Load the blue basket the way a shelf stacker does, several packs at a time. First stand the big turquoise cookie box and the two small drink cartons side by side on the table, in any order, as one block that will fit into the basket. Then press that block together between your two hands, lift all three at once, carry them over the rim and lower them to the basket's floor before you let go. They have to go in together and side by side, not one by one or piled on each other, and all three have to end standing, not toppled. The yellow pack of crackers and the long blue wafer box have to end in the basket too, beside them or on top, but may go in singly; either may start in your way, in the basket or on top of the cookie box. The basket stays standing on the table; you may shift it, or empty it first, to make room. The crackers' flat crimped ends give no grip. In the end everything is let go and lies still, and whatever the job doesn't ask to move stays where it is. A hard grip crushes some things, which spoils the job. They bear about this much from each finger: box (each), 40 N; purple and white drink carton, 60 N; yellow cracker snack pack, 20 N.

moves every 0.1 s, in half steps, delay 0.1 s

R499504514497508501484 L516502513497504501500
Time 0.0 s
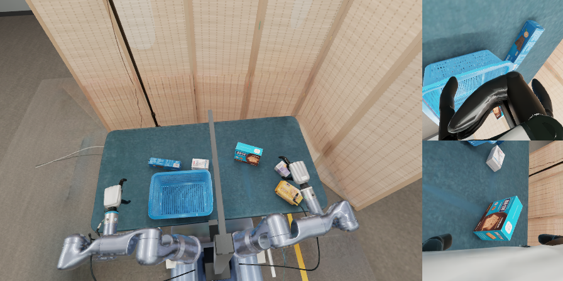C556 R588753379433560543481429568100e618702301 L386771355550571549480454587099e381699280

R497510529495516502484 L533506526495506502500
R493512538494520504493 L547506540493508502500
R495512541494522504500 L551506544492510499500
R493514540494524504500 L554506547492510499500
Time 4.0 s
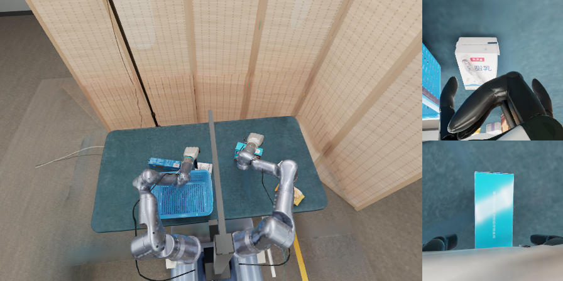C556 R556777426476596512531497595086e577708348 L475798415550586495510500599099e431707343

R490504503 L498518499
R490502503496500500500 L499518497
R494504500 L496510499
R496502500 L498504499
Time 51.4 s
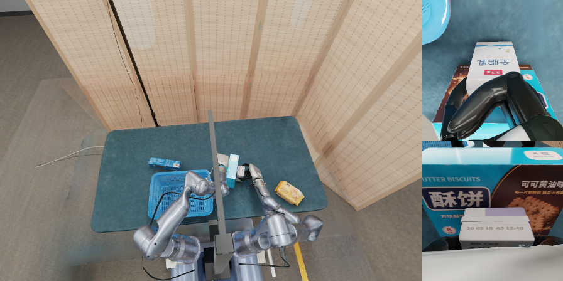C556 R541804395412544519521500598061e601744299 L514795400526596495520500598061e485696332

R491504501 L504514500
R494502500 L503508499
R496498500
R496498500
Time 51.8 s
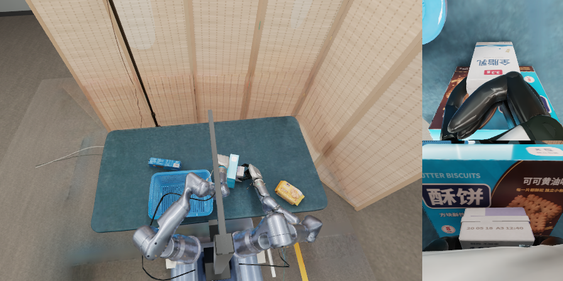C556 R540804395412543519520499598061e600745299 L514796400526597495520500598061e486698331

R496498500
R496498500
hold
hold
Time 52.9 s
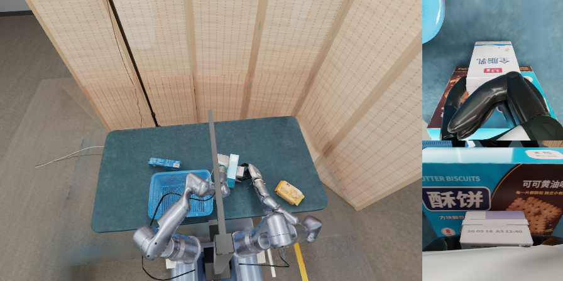C556 R540804395411542519520500598070e600745299 L514796400525597495520500598074e485698331

R508484497 L499490497
R515468495 L498478499
R527466496493498495500 L495474502496500500500
R529472497490496494500 L493476502493500502500
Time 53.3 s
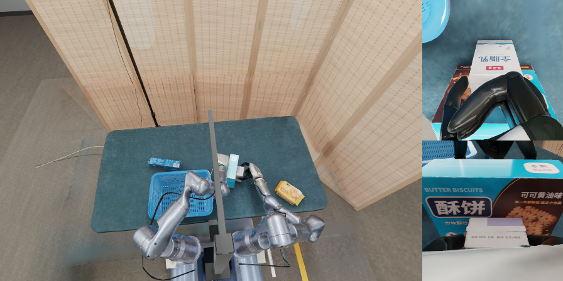C556 R542799394411543517519501598071e604740301 L514793400525597494520501598074e484695332

R523482501485492494500 L487484499489496500500
R518496498481490493500 L483488500486496499500
R513504499480488490500 L478504500482494497500
R511508500480488490500 L478518502482494497500
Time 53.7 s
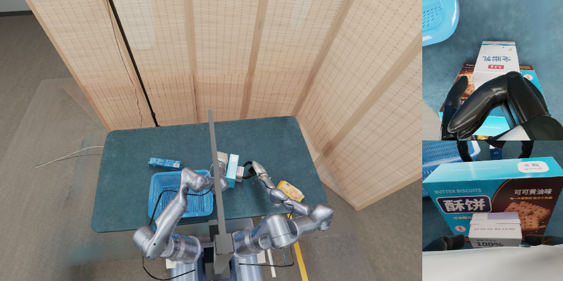C556 R546797393413549506513512598071e609726311 L510791400525596486518510598074e481690334

R512510503479490487500 L478526500481494495500
R512508503479492487500 L481522503481494493500
R510504502481494488500 L483520506482494491500
R512504503482496486500 L485520505483496489500
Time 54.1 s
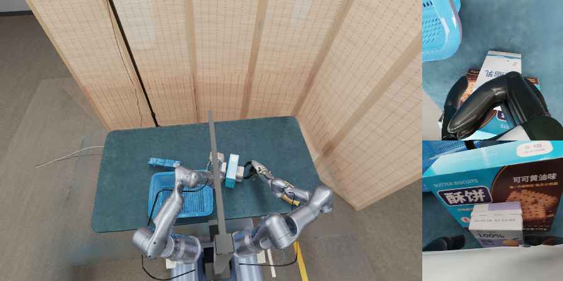C556 R548799393417555493509525596071e608712322 L506796401529592474516522596074e475691338

R507502503488496491500 L491512505488496491500
R505500504490498492500 L495508507489496489500
R508504501485498488500 L498508506487498484500
R507498505490500492500 L493506506492496488500
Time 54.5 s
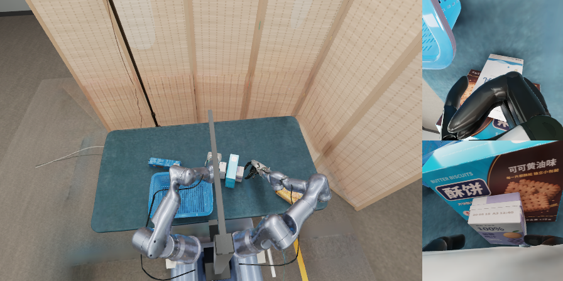C556 R549801393422561485509534594071e603703331 L505798401536587467516529594074e470693341

R504496506492500493500 L495504507493498491500
R508502501487500489500 L498506506490498487500
R506496507488500487500 L494506509489496485500
R504494506488502487500 L497504507491496486500
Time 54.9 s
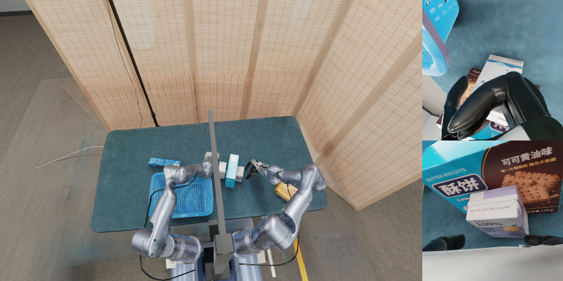C556 R550801393426565481511540591071e595695338 L503800403542583462517534593074e464695343

R505496504487502489500 L502502507493496486500
R504496506489500489500 L500502506494496489500
R504496506491502490500 L500502504496498490500
R502496505490502492500 L500502504495498491500
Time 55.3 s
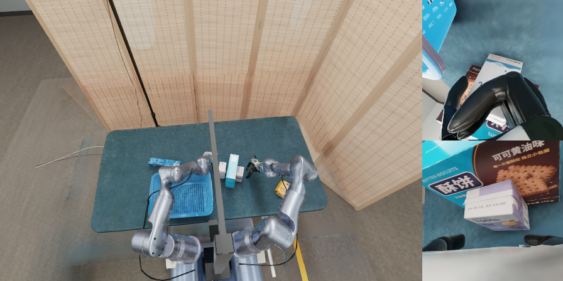C556 R551801393432569475515547587071e585688344 L503800403548577459518537591074e459697344

R502496505493502495500e450474517 L500500504496498494500
R499498504495502496500 L501500503497496492500
hold
R497498503
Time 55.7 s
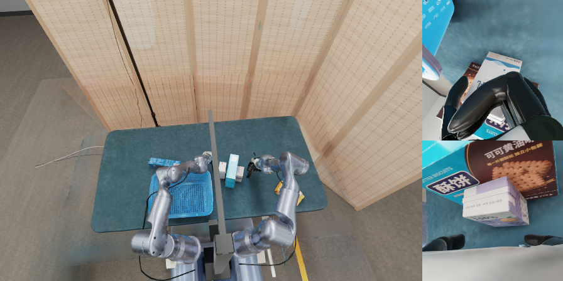C556 R551800394434570473518550585071e578684346 L503801404551575458519538591074e457698345

hold
hold
hold
hold
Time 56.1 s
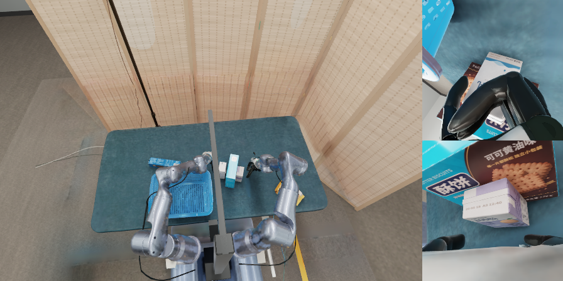C556 R552800394434570473518550585071e577684347 L503800404552575458519538591074e457699345

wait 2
R496502500500500500460 L504502500500500500460
R493506502500500500460 L509506499500500500460
R489508500500500500465 L510508497500500500465
R488508502500500500487 L510510496499500502487
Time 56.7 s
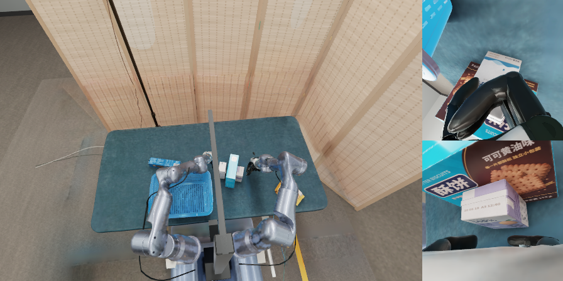C556 R551801394434570473518550585029e576685347 L504801404552574458519538591030e457700344

R487508501500498500495 L513508499501500503495
R486508503 L519508497
R480506503 L521506495
R474504505 L522504494
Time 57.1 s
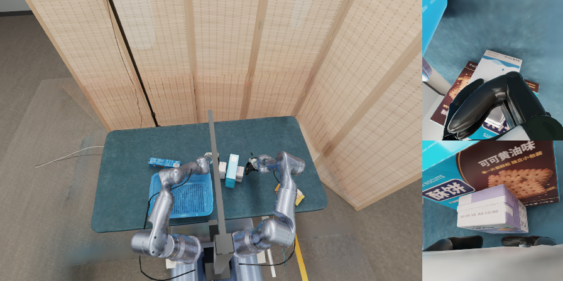C556 R548803395435570472517549585021e574686348 L507803403552575458518538591022e460701344

R473502504 L526502493
R474502505 L529502492
R471502503 L532500491
R462500502 L538498491
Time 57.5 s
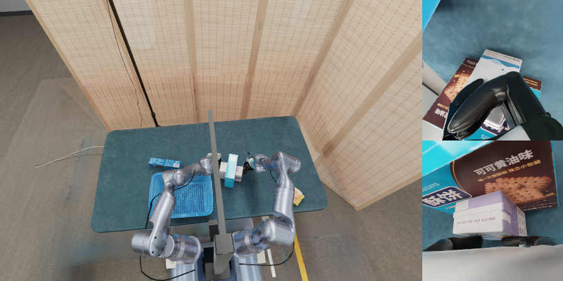C556 R545803396436572473519549585021e571687349 L509803403550576459517538591022e463703343

R467494502 L534496490
R470492499500498506500 L532492489498502493500
R470480499502498507500 L530482488499504491500
R472470500502498507500 L530470490499504491500
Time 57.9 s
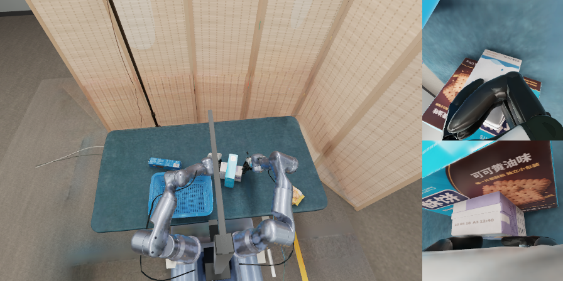C556 R545803396437572473520549585021e569685349 L510803402549577459516538591022e463702343

R470454505502498507500 L529454497500504494500
R472444506502498507500 L531444497500502494500
R473444504501498509500 L530444495499502491500
R471446503501498509500 L530446495499502491500
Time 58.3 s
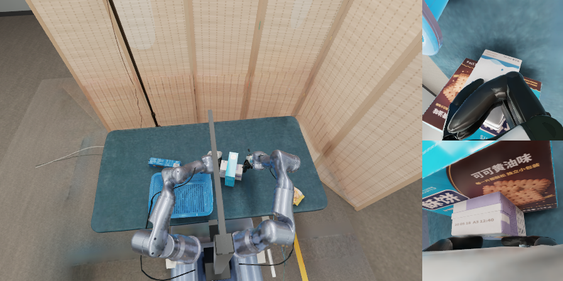C556 R545794396437573473520549585021e569679347 L510794402549577459517538591022e462696343

R471464503501500509500 L530464495498502493500
R471482503502500507500 L530482495500502494500
R471492502502498507500 L531492493499502491500
R471492502502498507500 L529492492500504494500
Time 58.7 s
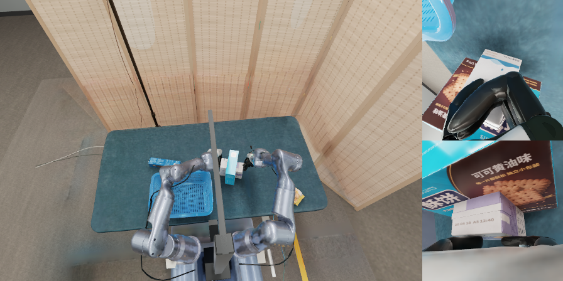C556 R545791396436572473521549585021e569676346 L510791403549577459516538591022e461693344

R471492503502498507500 L530492495499502491500
R471492503502498507500 L530490495499502491500
R471492503502496507500 L530490495499502491500
R471492503502496507500 L530492495499502491500
